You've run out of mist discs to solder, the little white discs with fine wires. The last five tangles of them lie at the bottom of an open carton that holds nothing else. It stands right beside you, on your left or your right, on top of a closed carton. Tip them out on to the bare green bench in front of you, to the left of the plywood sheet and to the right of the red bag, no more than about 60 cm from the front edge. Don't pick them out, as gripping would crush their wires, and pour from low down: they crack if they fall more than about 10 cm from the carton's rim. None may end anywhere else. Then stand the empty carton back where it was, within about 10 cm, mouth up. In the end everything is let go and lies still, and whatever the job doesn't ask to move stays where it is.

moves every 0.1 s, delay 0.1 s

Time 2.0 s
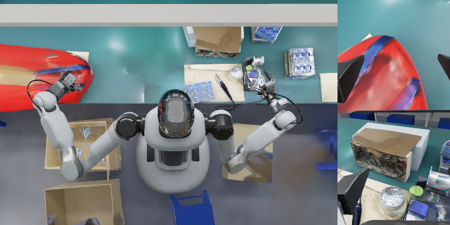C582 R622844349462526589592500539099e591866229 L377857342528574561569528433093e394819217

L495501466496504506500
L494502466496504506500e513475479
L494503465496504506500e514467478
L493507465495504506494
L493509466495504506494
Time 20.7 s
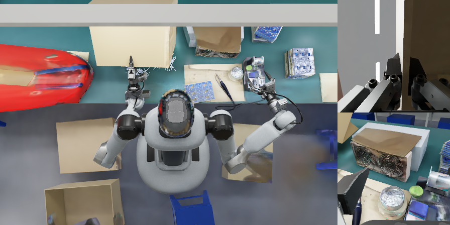C582 R622844349462526589592500539099e591866229 L455819365500429571507570571005e415863232

hold
L494495506497502500496
L488489513494503500496
L484479519492504500496
L484472523490506500496
L486464526488508501496
L487459528486510502496
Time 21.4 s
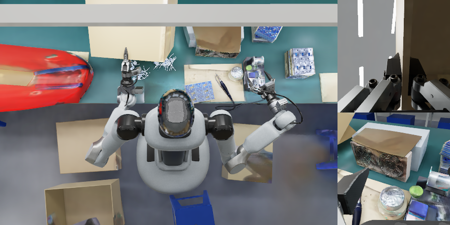C582 R622844349462526589592500539099e591866229 L448811377508444582513583555005e404856235

L492458526486511503496
L495460523487510503496
L496463520487510504496
L494463517488511505496
L487459504489510505496
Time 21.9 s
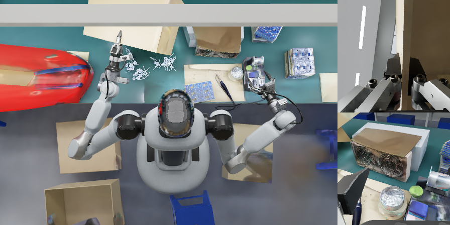C582 R622844349462526589592500539099e591866229 L446792390532472591516596524005e389843242

L479458495490508504496
L473462484494504503497
L471467478497502502497
L471474476
L473479477
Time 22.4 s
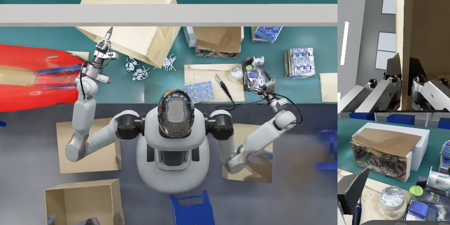C582 R622844349462526589592500539099e591866229 L438777381540483590512598514005e388842243

L474483476499498499496
L474484475
L473485474501497499496
L472486474501497499496
L473487474e511506490
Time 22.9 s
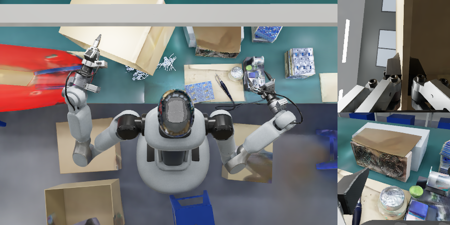C582 R622844349462526589592500539099e591866229 L427771368538484591511599513005e395848238

L472488473500497499496
L470490473500495498496
L472490473501496498496
L472491473501497499496
L470492472500496499496
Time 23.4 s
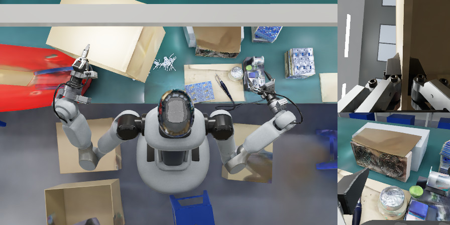C582 R622844349462526589592500539099e591866229 L416767355534484593510599513005e401852234

L470492472500495498496
L471492472500495498496
L471493472500496498496
L470493472500496498496
L470494471500495499496
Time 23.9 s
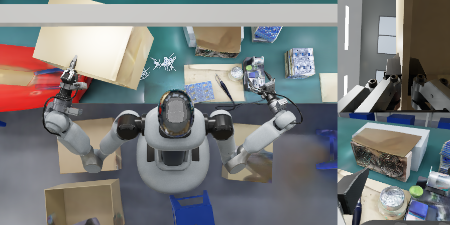C582 R622844349462526589592500539099e591866229 L404765342527486595509599512005e404853230

L470494470500494499496
L471494471500495498496
L472494471500495498496
L471495470499494499496
L471495470499494499496
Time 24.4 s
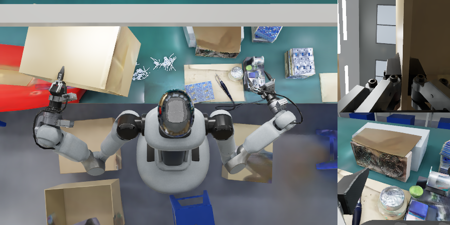C582 R622844349462526589592500539099e591866229 L391764329518489598507599510005e407852226

L472495470499494498496
L472495469498494498496e508487478
L473495469498494499496e511483473
L473496469498493499496
L473496468497492498496
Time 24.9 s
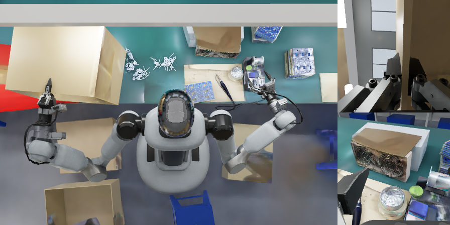C582 R622844349462526589592500539099e591866229 L377763314505495600505600504005e411845216

L475495468497493498496e514478472
L475495468497492498496e520472466
L474496467495491498496
L476495467495491499496
L477496467495491498496e522469472
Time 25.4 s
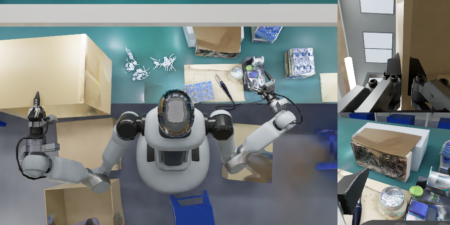C582 R622844349462526589592500539099e591866229 L367763301492505600505600496005e417835205

L477499465494491497496e530462467
L477500466493490497497
L479501467493490497496
L481503468492491497497e527464480
L487501478496494498496e528465481
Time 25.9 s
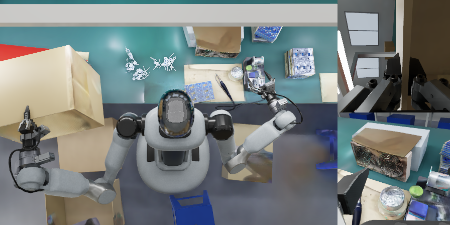C582 R622844349462526589592500539099e591866229 L356765286476520595510598482005e427821194

L489502482497495498497
L490504483496495497496
L489504480495495497496e522470490
L492501483497496498496e524469490
L493501487498496498496
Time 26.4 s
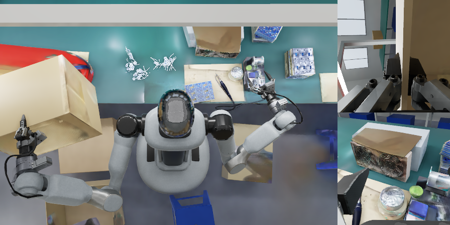C582 R622844349462526589592500539099e591866229 L352769279470529591514595474005e437809188

L494501490499497498496
L495500491499497499496
L495501490499497499496e510486497
L495500491499498498496e510484497
L496499491499498498496
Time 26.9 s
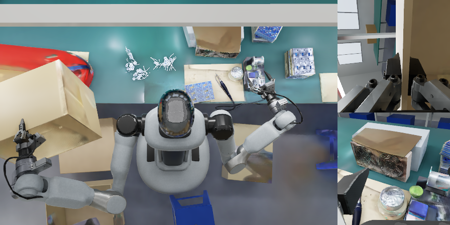C582 R622844349462526589592500539099e591866229 L350771276467534588517594470005e441803186

L496499492
L497498494
L498497496
L498496496
L498496496
L498496496
L498496496
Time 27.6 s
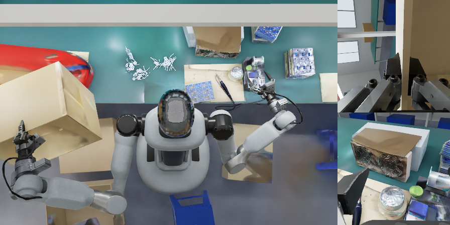C582 R622844349462526589592500539099e591866229 L349771274466535587518594470005e442801186

L499497498
L500498499
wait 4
L495510489495497498496
L491521479490494496496
L491519481492494496496
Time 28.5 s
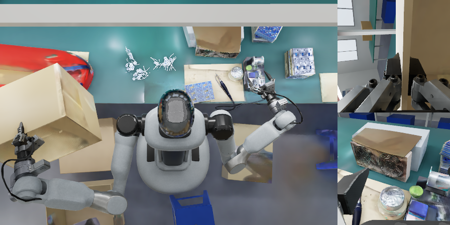C582 R622844349462526589592500539099e591866229 L347775270463541583521591465005e443799186

L493520484493496496496
L493527483491496495496
L491532479489495494497
L493531482491496494496
L494534483491496494496
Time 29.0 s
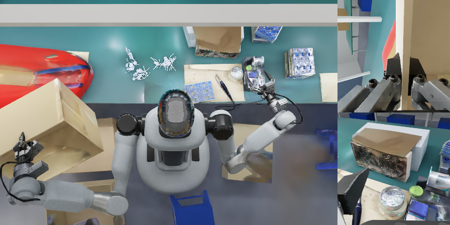C582 R622844349462526589592500539099e591866229 L343789260461557572532582452005e446795186

L495533485491496495496e504492500
L496534487490497495496e502492500
L497536490490499494497
L498536491491499494496
L498536492492499494496
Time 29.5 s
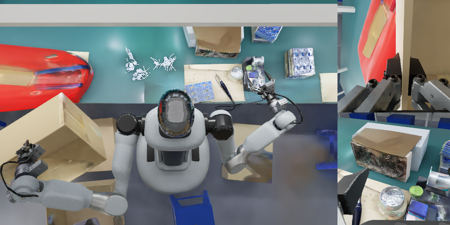C582 R622844349462526589592500539099e591866229 L341804254463570561541571443005e446793186

L499538493491500494497
L499538495491500495496
L500537498492501495496
L500538500492501495496
L501538500492501495496
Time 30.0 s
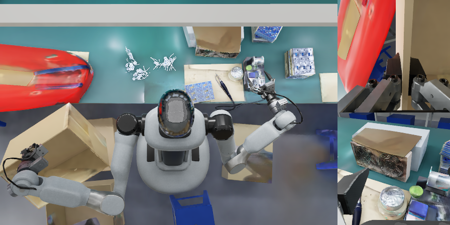C582 R622844349462526589592500539099e591866229 L339824251470582549547558433005e443793186

L501537502493501495497e494494501
L501538505493502495496e492492502
L502537505492503495497
L503537507492503495496
L503537510493503496496
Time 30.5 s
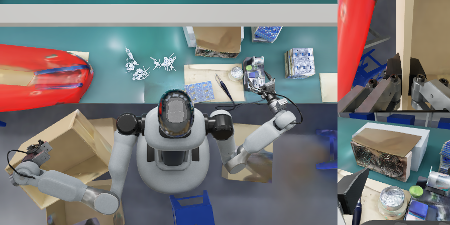C582 R622844349462526589592500539099e591866229 L339842253477589540549546426005e437792187

L503536511493503496496
L503535512494504496496e486496504
L504536514494505496496e485495504
L505535512493504497496
L504534513493504497497
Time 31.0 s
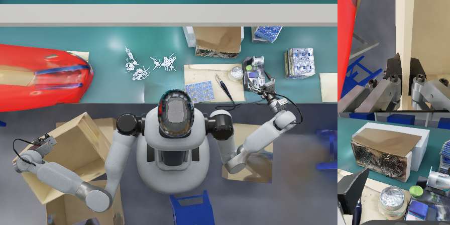C582 R622844349462526589592500539099e591866229 L340857259483593532547536419005e430793189

L505534517494505497496
L505533517495505497496
L505533516495506497496
L505533516494506498496e479502508
L505532516494505498496e480501509
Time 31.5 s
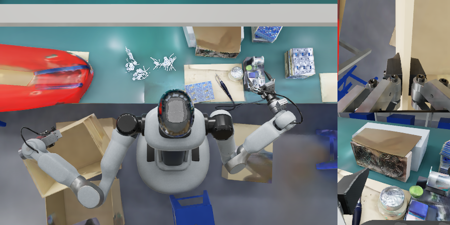C582 R622844349462526589592500539099e591866229 L341875269490596525540527413005e420796194

L506532515494506498496
L505533515494507498496
L505532515495506498496
L505533513495506498496
L505534512494506498496
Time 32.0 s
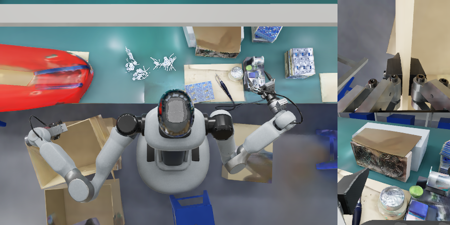C582 R622844349462526589592500539099e591866229 L343889276494598519532520408005e410799199

L505533512494506498496
L505533511495507499496
L505535510494507499496
L506534509494506499496
L505534509495506499496
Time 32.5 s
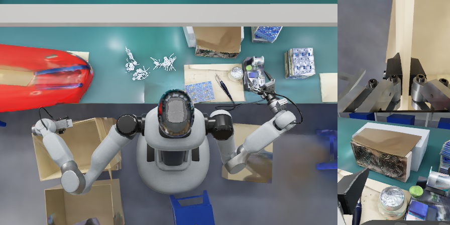C582 R622844349462526589592500539099e591866229 L346905284498599512522512403005e400803207

L505535506494507499497
L504534505494507499496e479502519
L504534504495506500496e481502519
L504536502495505500496
L505536501494505500496
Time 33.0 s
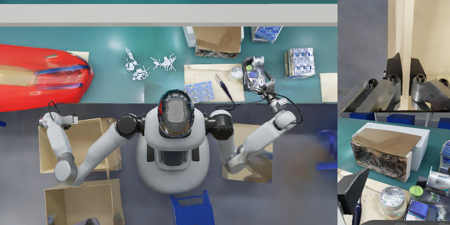C582 R622844349462526589592500539099e591866229 L348923288500600506512506401005e391806216

L503533501495505500496
L502529499496504500496
L501524496497503500496
L500519497497502500496
L500516497497502500496
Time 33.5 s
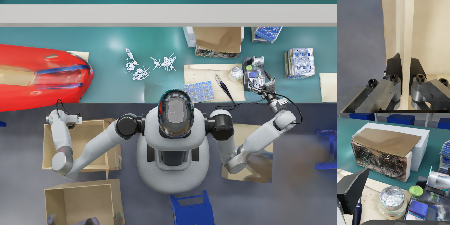C582 R622844349462526589592500539099e591866229 L349936290500600502507502400005e386809223

L500510497
L500508496
L500509496
L501509497
L500508496
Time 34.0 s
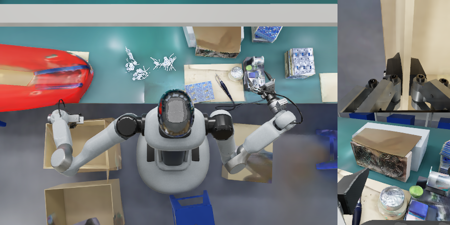C582 R622844349462526589592500539099e591866229 L349941290500600501507501400005e384810226

L500508497
L500508497
L500506496
L500503496
L500501496
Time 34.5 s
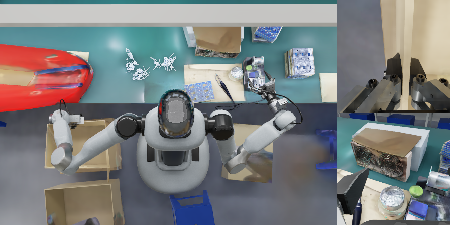C582 R622844349462526589592500539099e591866229 L349943290500600501506501400005e384811228

L500501496
L500501496
L500501496
L500501496
hold
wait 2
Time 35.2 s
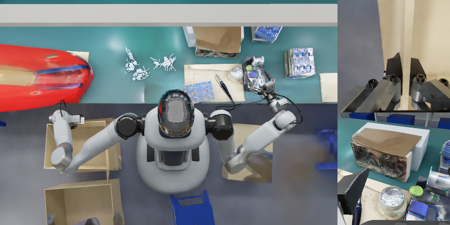C582 R622844349462526589592500539099e591866229 L349943289500600500506500400005e384811228

L500500500500501500531
L500500500500501500531
L501500501500500500524
L501500501500500500507
hold
hold
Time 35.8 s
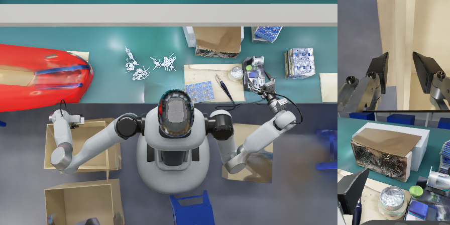C582 R622844349462526589592500539099e591866229 L349943289499600500505500400034e384810227

hold
L500487501500500500505
L500474500500500500505
L500462501501500500520
L501456500501500500518
L501450498501500500534
L502448496500500500525
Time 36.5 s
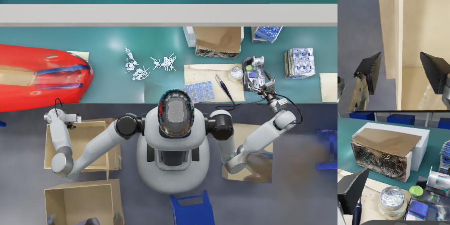C582 R622844349462526589592500539099e591866229 L349921288500600500506500400067e389805219

L501454492500501501526
L501461490501501501515
L501473488500500500509
L501482491e508490492
L501491496
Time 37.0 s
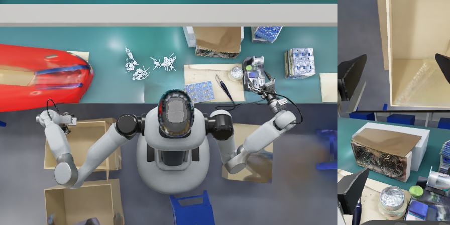C582 R622844349462526589592500539099e591866229 L349906283500600500505500400088e394800212

L500497498
hold
hold
hold
hold
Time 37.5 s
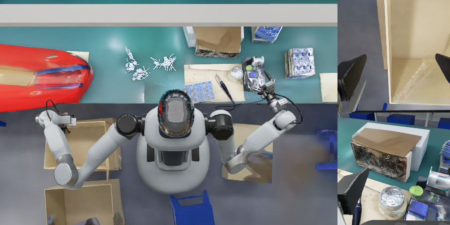C582 R622844349462526589592500539099e591866229 L349906283500600500505500400088e395799211

hold
hold
hold
hold
hold
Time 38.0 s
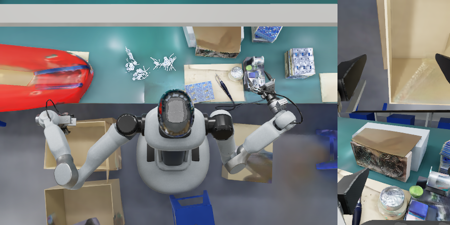C582 R622844349462526589592500539099e591866229 L349906283500600500505500400088e395799211

hold
hold
hold
hold
hold
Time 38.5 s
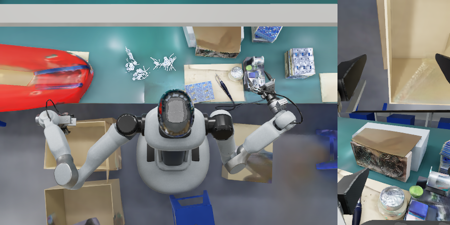C582 R622844349462526589592500539099e591866229 L349906283500600500505500400088e395799211

done
